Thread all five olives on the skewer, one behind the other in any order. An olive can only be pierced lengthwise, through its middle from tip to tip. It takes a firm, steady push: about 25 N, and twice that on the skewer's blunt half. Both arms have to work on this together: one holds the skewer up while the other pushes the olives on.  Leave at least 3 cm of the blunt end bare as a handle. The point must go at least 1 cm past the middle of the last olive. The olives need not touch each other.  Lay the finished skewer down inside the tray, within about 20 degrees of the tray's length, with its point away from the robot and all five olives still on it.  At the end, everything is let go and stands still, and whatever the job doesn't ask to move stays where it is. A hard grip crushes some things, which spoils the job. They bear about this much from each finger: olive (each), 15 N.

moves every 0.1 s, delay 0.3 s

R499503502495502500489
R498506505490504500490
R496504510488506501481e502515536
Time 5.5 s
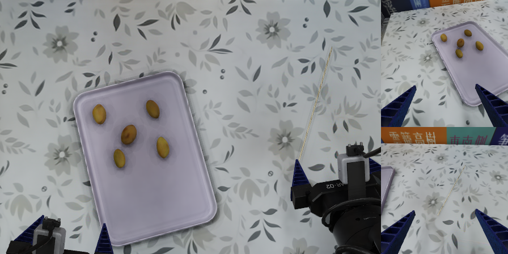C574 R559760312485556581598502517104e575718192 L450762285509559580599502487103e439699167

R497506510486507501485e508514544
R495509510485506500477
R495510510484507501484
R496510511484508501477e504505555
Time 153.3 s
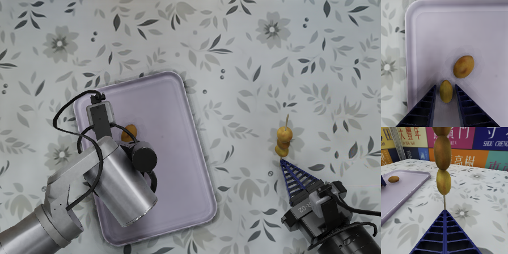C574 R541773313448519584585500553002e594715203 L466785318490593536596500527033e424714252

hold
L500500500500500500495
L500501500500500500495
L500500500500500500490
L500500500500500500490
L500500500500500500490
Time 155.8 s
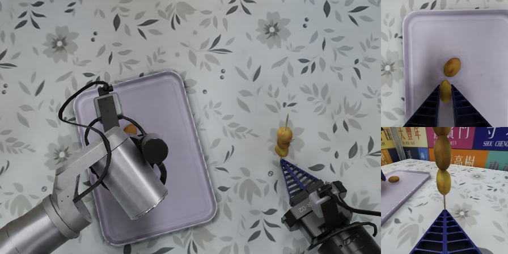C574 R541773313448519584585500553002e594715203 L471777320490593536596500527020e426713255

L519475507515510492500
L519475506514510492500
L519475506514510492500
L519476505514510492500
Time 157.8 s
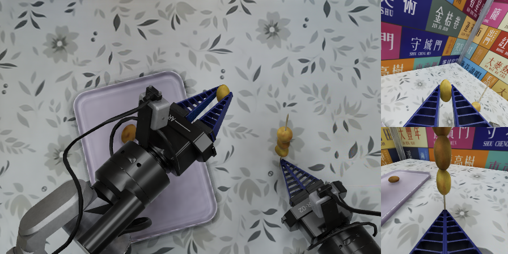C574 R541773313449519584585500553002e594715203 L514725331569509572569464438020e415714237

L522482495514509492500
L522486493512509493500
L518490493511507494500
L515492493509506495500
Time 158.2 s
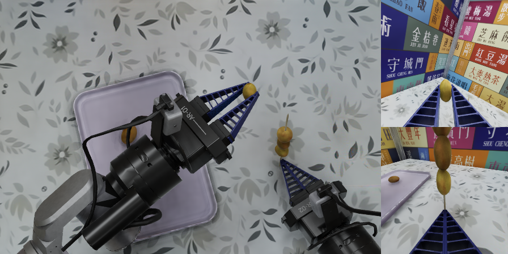C574 R541773313449519584585500553002e594715203 L524716328578485561555471422020e422718238

L508496497504503498500
L506499496503502499500
L507501493504503498500
L508502493504503498500
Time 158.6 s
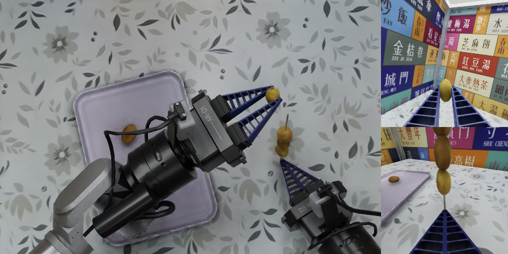C574 R541773313449519584585500553002e594715203 L532711325582468548543479412020e431721242

L506501495503502498500
L506500496502502498500
L505501496502502499500
L505500496503502499500
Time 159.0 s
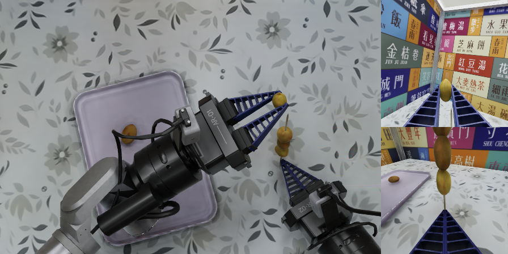C574 R541773313449519584585500553002e594715203 L534712323582464544540483410020e433722243

L505500496503502499500
L504500497
L502500498
hold
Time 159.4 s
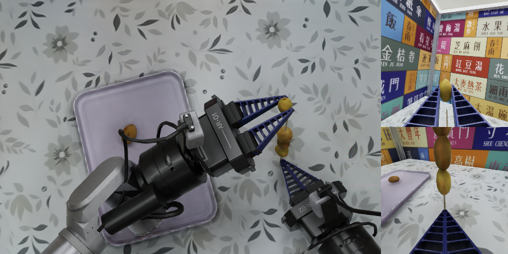C574 R541773313449519584585500553002e594715203 L536712321583461540537485409020e436722243

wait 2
L502501500
L502502502
L501503502
L501504500
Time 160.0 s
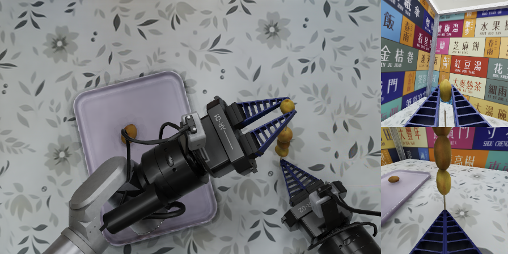C574 R541773313449519584585500553002e594715203 L537712321583460539536486408020e437722244

L501505500
L500506500
L500506500
L500506499
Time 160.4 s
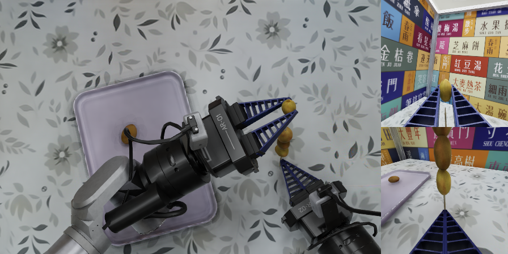C574 R541773313449519584585500553002e594715203 L537713321583460539536486408020e438722244

L500507499
L500507500
L500505500e497498503
L501505500e497498503
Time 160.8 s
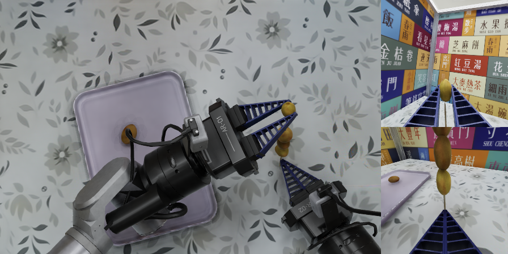C574 R541773313449519584585500553002e594715203 L538715321583460539536486408020e439723244

L501507499
L500506500
L500505500499500500500
L500506500
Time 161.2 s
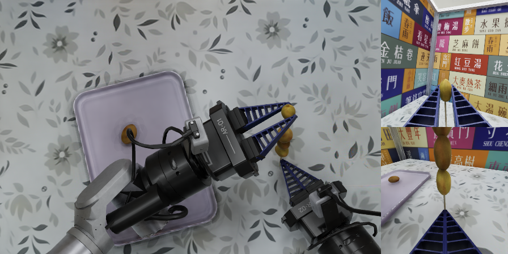C574 R541773313449519584585500553002e594715203 L538717320583460539536486408020e439722245

L500506499
L500507500499500501500
L500507500
L501507500
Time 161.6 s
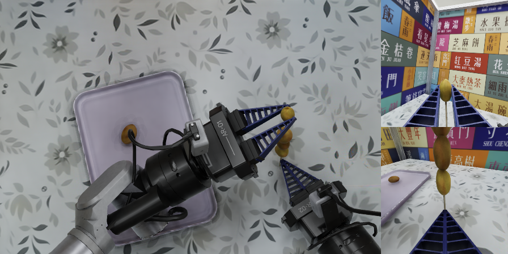C574 R541773313449519584585500553002e594715203 L538720320583460539536486408020e440722245

L500509500499499501500
R499498501 L500510500498499502500e496498502
R498498501 L500511500e495498503
R499497501 L500500500500500500500
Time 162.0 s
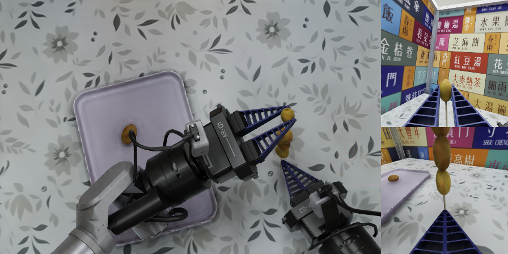C574 R542774313449520584585500552002e594715203 L538721320583460539536486408020e440722245

R499497501 L500500500
R499498501
L500503500
L500503500
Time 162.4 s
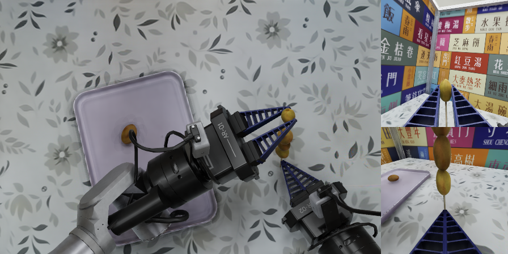C574 R541774313449520584585500552002e594715203 L538721320582459539536485408020e440722246

L500503500
L499499502500500501514
L499494503500500500506
L501488504498501506500
R501503498 L503483505495502512500
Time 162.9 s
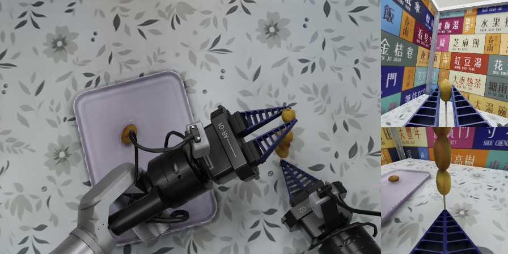C574 R541774313449519584585500553002e594715203 L538721320582459539536485408020e440722246

R501503498 L503478503495503513500
R501502498 L505478501496504513500
R501502499 L504486500496504514495
L502492498495504514495
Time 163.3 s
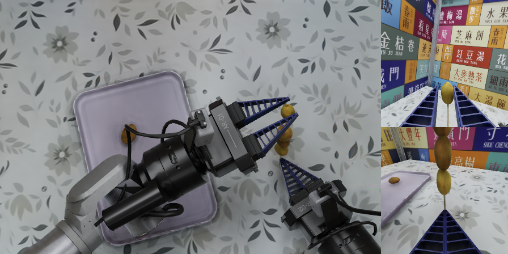C574 R541773313448518584585499553002e594715203 L538719322586470541538484409027e433720247

L502496497495503514490
L502497497495503515490
L502496496498503508491
L502495497501502502494
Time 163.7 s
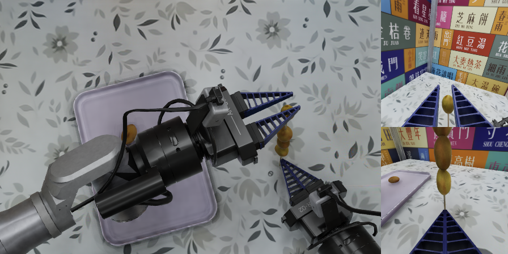C574 R541773313448519584585499553002e594715203 L539715323592493539537484409022e420707259

L502503497
L502505498
L500509498499500500500
L499511498499500501500
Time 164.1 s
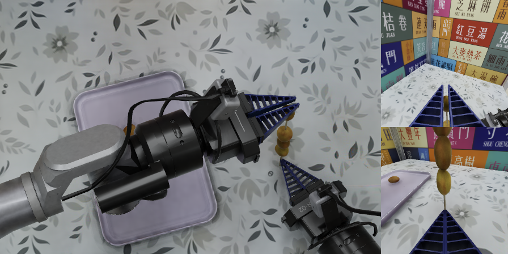C574 R541773313448519584585499553002e594715203 L539715323593506537537485408009e416696267

L499512497499500501500
R499498500 L499514497498500502500
R498496501 L499512498
R497495502 L499511498
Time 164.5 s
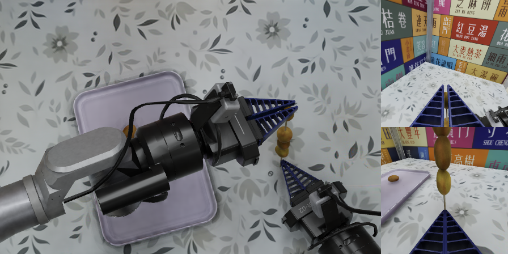C574 R542774313449520584585499552002e594715203 L539718322593507537537485408008e416697266

R497495502 L498511499
R498495502 L498511499
R498495502 L498511499
R498495502 L498511499
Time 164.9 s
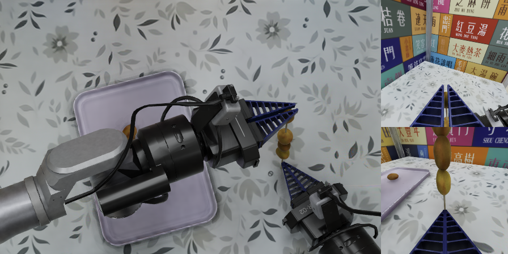C574 R542775312449521584585500552002e594715203 L539719321593508536537485408008e417698266

R498496502 L497511499
R498496502 L497512499
R498496502 L497512499
R499497501 L497512500
R499498501 L497513500
R499498501 L497514499498499502500
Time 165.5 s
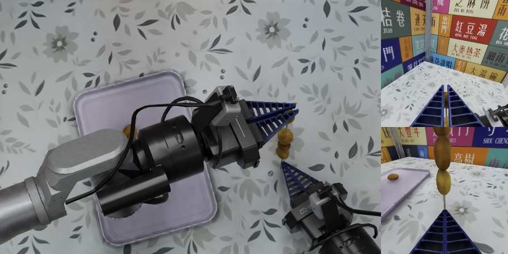C574 R542775312449521584585500552002e594715203 L540719321593507536536485408008e417698266

L497514499498499502500
L497514499498499502500
L497514500498499502500
L497515500498499502500
L497515500498499502500
L496515499498499502500
L496515499498499502500
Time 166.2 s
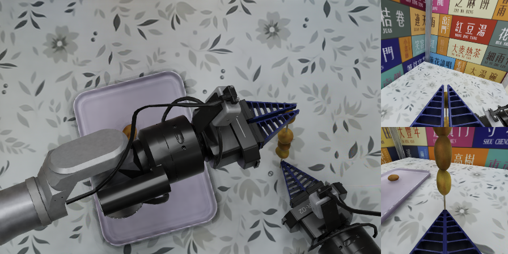C574 R542774312449520584585500552002e594715203 L540719321593507536536484408008e417699265

L496515500498499502500
L496515500498498502500
L496516500498498502500
L497516499497499502500
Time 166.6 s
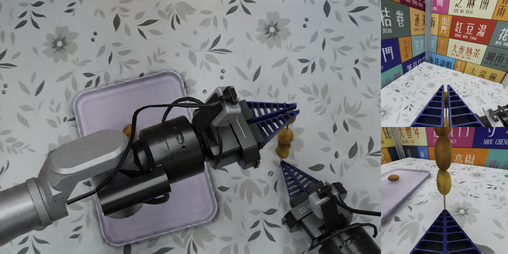C574 R542774312449520584585500552002e594715203 L540719321593506535536484408008e417699265

L497516500497499503500
L496516500497499503500
L496516499498499503500
L496517499498499502500
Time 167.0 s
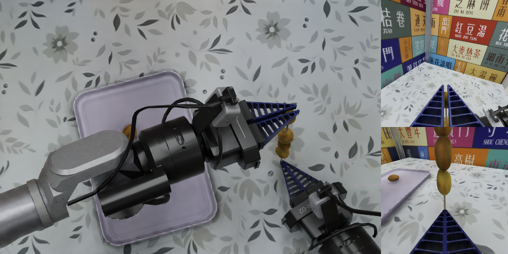C574 R541774312449520584585500552002e594715203 L540720321593506536536484408008e418700265

L496517500498499502500
R501502500 L496519500497498503500
R501504500 L495521500497498503500
R501506500 L495522499498499503500
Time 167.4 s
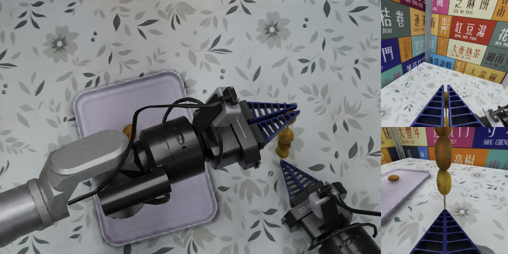C574 R541774312449520584585500552002e594715203 L540720321593506536536484408008e418700265

R501506500 L496523499498499503500
R501506500 L496523499498499503500
R501506500 L496523499497499503500
R501505500 L495523499497498503500
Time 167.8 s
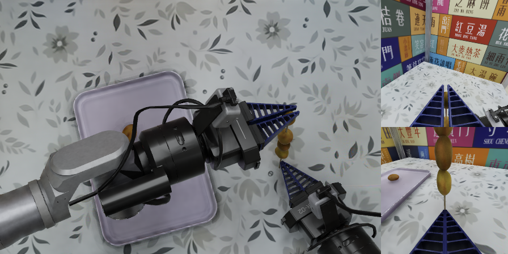C574 R541775312449520584585500552002e593716203 L540721321593506536536484408008e418701264

R501506500 L495524499497498503500
R501504500 L495523499498499503500
R501503500 L495523499498499503500
R501503500 L494523499497498503500
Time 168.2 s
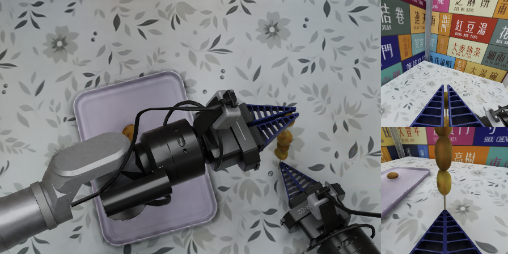C574 R541777312449520584585500552002e593716204 L540723321593506536536484408008e419702264

R501503500 L494524499496498504500
R501503500 L494525499497498504500
R501503499 L494525498497498504500
R501503499 L494526498497498504500
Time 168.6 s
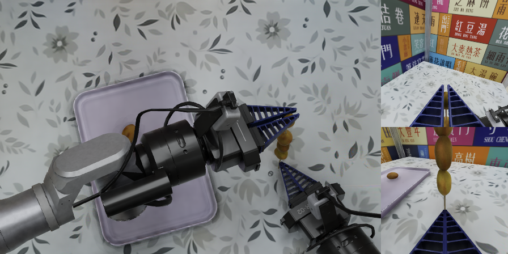C574 R541777312449519584585500552002e592717204 L541724321593505536536484408008e419703263

R501503500 L494527498496499504500
R501503500 L493527498496499505500
R501503499 L493528498496498505500
R501503499 L493527498497498505500
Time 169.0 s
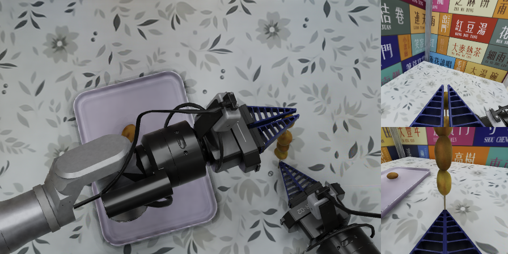C574 R541777312449519584585500553002e592717204 L541724321593505536536484408009e420703263

R501503499 L493527498497498505500
R501503499 L494527498496498504500
R501503499 L494527498496498504500
R501503499 L494526498497498504500
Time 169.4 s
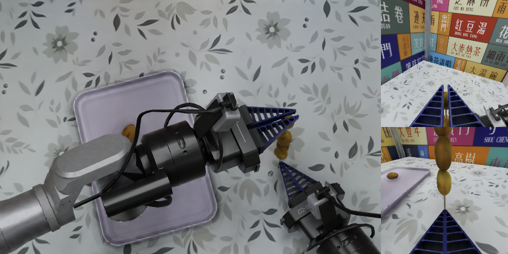C574 R541777312449519584585499553002e592717204 L541725321593505535536484408009e420703263

R501503499 L494522499498499504500
R502503499 L495518499498499503500
R502503499 L496515499498499503500
R501503499 L496514499498499503500
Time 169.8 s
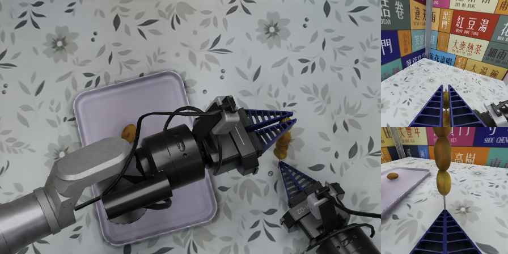C574 R541777313448519584585499553002e592717204 L540729321593507536537483409011e420704262

R501503499 L496515499498499502500
R501503499 L496515499498499502500
R501503499 L496515499498499503500
R501502499 L496515499498499503500
R501502499 L496515499498499503500
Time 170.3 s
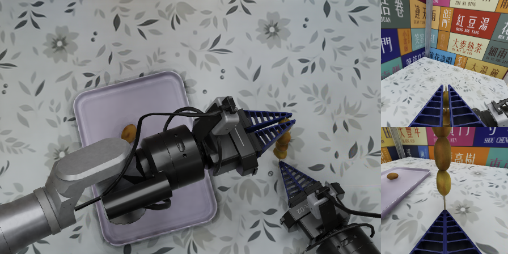C574 R541777313448519584585499553002e592717204 L540730320593507536537483409010e420704262

R501502499 L497513499499499502500
R501502499 L497510500
R501502499 L497509500
R501502499 L497509500
L497510500
L497510500
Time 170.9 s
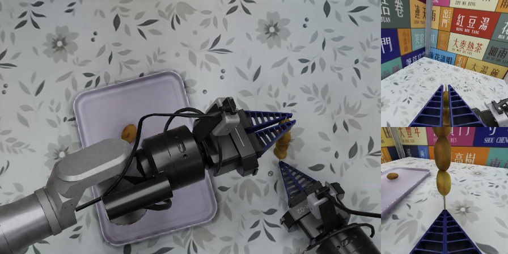C574 R541777313448519584585499553002e592717204 L540730320593507536537483409010e420705262

L497509500
L497509500
L497510500
L497510500
L497509500
L499503501500500500500
L501497503502500498500
L500496503
L499495502
L500495501
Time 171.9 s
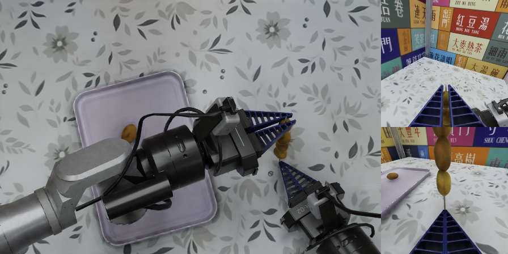C574 R541777313448519584585499553002e592717204 L540730320593507536537483408010e420704262

L500494501
L500502500499500500500
L500509499
L499511498499500501500
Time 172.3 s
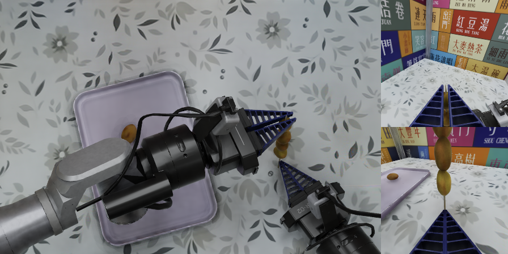C574 R541777313448519584585500553002e592717204 L540729321593506536537484408009e421705262

L498512498
L497514497498499503500
L496517497498499503500
L496519496497499503500
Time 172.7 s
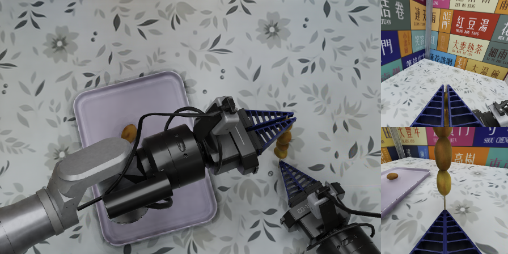C574 R541777313449519584585500552002e592717204 L540730321593505536536484408008e421706261

L495521497497499504500
L496519497498499503500
L496520497498499503500
L495521497497499503500
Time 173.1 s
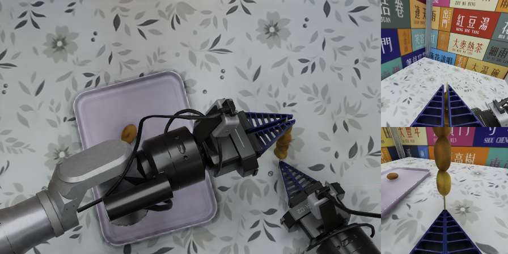C574 R541777313448519584585499553002e592717204 L540731321593506536537484408008e421706261

L494521498497499504500
L494522498497499504500
L494523498497499504500
L494523498497499504500
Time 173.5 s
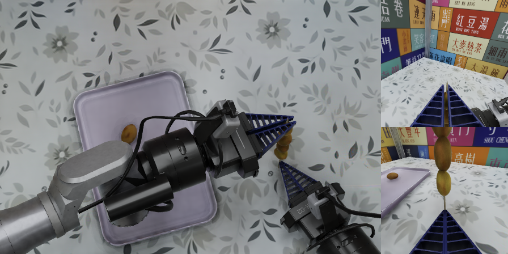C574 R541777313448519584585499553002e592717204 L541731320593506536536484408007e421706261

L494521499498498504500
L494520499498498504500
L494521499498498504500
L494521499497499504500
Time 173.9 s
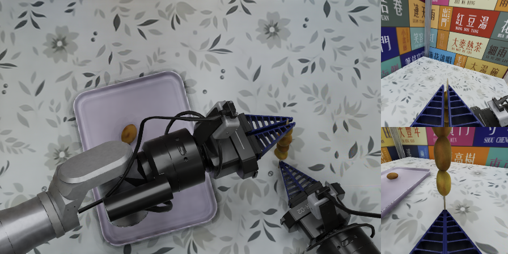C574 R541777313449519584585499553002e592717204 L541732320593507536536484408007e421706261

L494521499497499504500
L494521499498498504500
L494521499498498504500
L494521499497498504500
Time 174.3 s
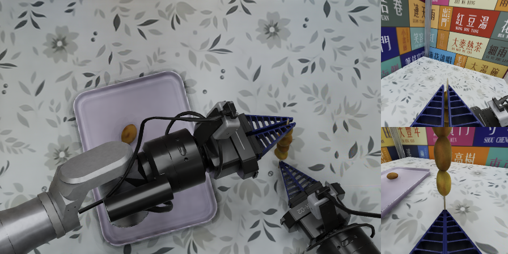C574 R541777313449519584585500553002e592717204 L541732320593507536536484408007e421706261

L494521499497499504500
L494521498497499504500
L494522498498498504500
L494522498498498504500
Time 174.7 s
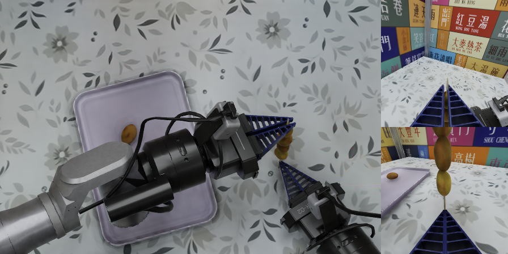C574 R541777313449519584585500552002e592717204 L541733320593507536536484408007e422707261

L494522499497498504500
L494522499497499504500
L494522499497499504500
L494522499497498504500
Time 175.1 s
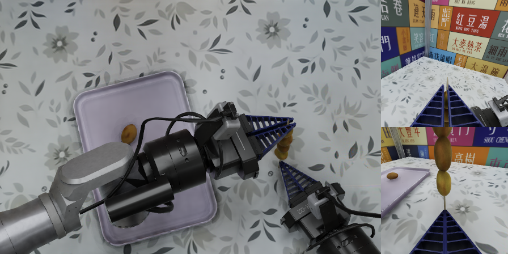C574 R541777313449519584585500553002e592717204 L541733320593506536536484408007e422707260

L494522498498498504500
L494522498498498504500
L494523498497499504500
L494523498497499504500
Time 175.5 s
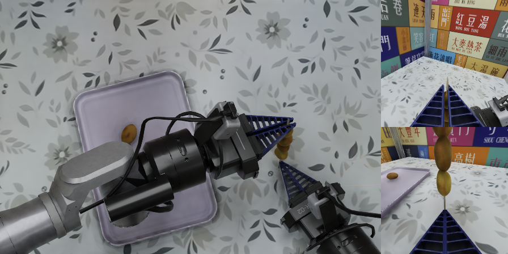C574 R541777313449519584585500553002e592717204 L541733320593506536536484408007e422707261

L494523498497498504500
L494523498497498504500
L494523498497498504500
L494523498497499504500
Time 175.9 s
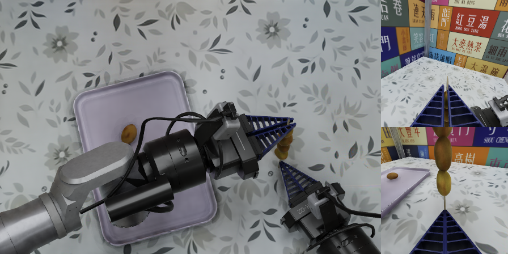C574 R541777313449519584585499553002e592717204 L541733320593506536536484408007e422707260

L493523498497499504500
L493524499498498505500
L494524499498498505500
L494524498497498504500
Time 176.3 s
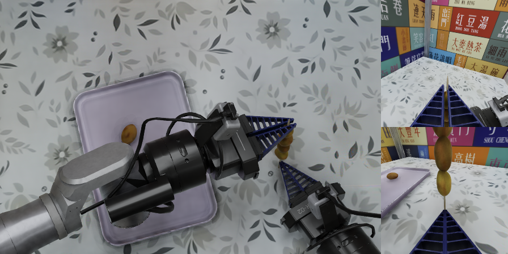C574 R541777313449519584585499553002e592717204 L541733320593506536536483408007e422707260

L493524498497498504500
L493524498497498505500
L493524499497499505500
L493524499497499505500
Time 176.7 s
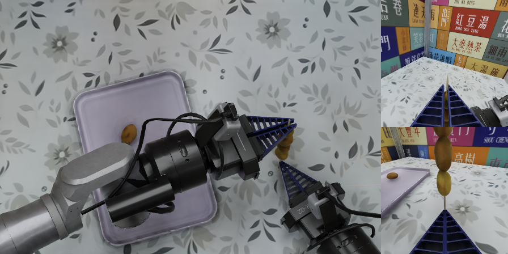C574 R541777313449519584585499553002e592717204 L541733320593506536536484408007e422707260

L493524498498498504500
L492524498497498504500
L493525498497498504500
L493525499497498505500
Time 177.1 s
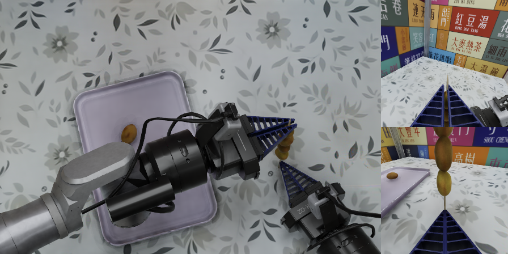C574 R541777313449519584585499552002e592717204 L541733320593506535536484408007e422707260

L493525499497498505500
L492525498497499505500
L492525498497499505500
L493526499497498505500
L493526499497498505500
L492526499497498505500
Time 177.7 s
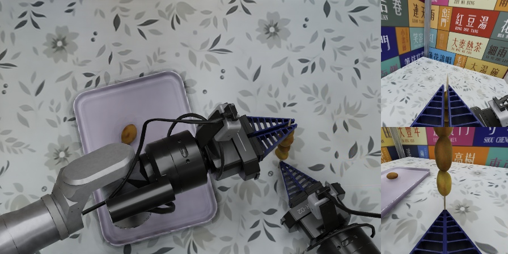C574 R541777313449519584585499552002e592717204 L541734319593506535536484408007e423708260

L492526498497498505500
L492527498497498505500
L492527498497498505500
L492527498497498505500
L492527499497498505500
L492527499497498505500
L492528498497498505500
L492528498497498505500
L492528498497498505500
L493524499497498504500
L493519500498498504500
L493520500498498504500
L493521500498498504500
L493521500498498504500
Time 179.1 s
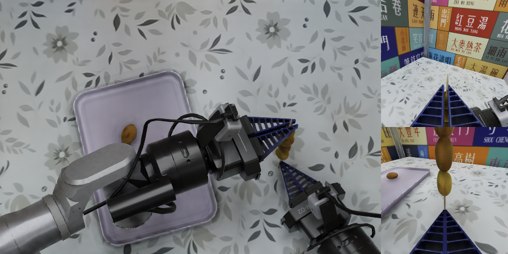C574 R541777313449519584585499552002e592717204 L542734319593505535536483408007e423708260

L493521500498499504500
L493521500498499504500
L493521500498498504500
L494521500497498505500
L494521500497498505500
L493521499498498504500
L493521499498498504500
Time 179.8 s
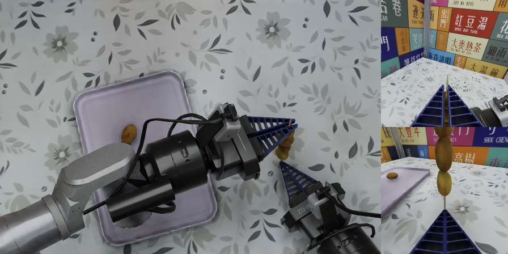C574 R541777313449519584585499552002e592717204 L542734320593505535536484408007e423708260

L493521499498499504500
L493521499497499504500
L494521499497498504500
L494521499498498504500
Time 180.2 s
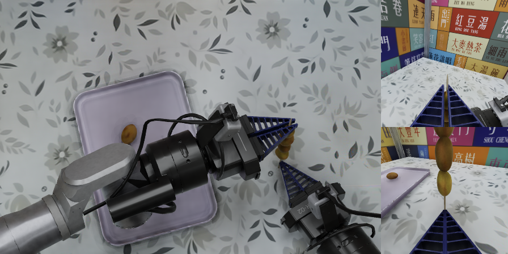C574 R541777313449519584585499552002e592717204 L542734320593505536536484408007e423708260

L493521499498498504500
L493521499498499505500
L494521499497499505500
L494521499497498504500
